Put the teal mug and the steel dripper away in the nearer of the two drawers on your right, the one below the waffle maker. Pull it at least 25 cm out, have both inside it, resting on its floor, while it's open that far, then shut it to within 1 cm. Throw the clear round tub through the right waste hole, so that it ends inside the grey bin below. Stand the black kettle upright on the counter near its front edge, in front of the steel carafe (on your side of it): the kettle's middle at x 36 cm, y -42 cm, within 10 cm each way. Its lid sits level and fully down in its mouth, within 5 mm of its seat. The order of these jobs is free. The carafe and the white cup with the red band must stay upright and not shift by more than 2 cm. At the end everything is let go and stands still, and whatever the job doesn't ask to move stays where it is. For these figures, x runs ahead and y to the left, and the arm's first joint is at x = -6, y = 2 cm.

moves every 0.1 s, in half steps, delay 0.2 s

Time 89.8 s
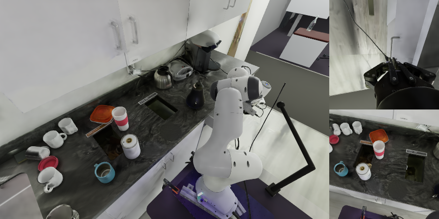C547 R653736458493599514431485571008e577613385

R454404521489500505500
R434434540498500513500
R421458550502500516500
R422488547502500516500
R427508544504500515500
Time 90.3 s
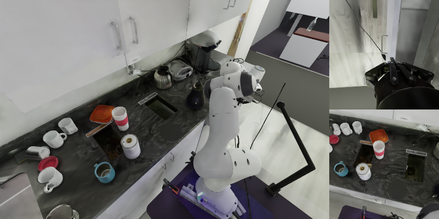C547 R646720467498600508431493572001e570609385

R450530522502500514500
R475544507501500510500
R496554495498500507500
R508556491
R520544482
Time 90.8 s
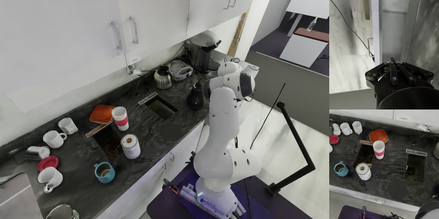C547 R635723475491599510431486572001e569611386

R526528476
R536512465
R542500457
R553498439488496489500
R563498422474496476500
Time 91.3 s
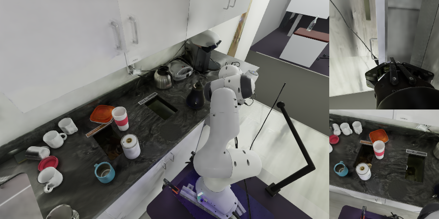C547 R639731472491599509433487573001e571615387

R579500398460494463500
R595500381450496456500
R605500372446500451500
R610500367444500449500
R608498369445502453500
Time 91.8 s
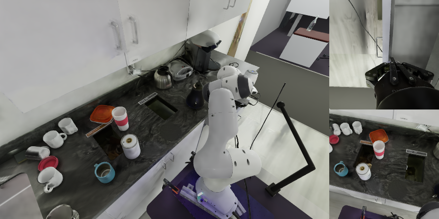C547 R649731463506600495431508572000e569616388

R603498373446502455500
R589498387454502463500
R574498402460502470500
R552500427471502479500
R532500445480504487500
